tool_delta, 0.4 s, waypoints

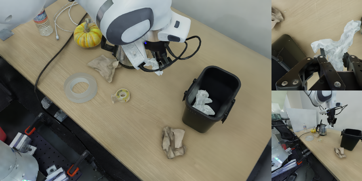R 77 610 464, 14 99 8, -42 -1 91, 35. Camera 805, 0 86 51, 100 0 0

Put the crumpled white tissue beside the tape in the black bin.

R439438484511505562465
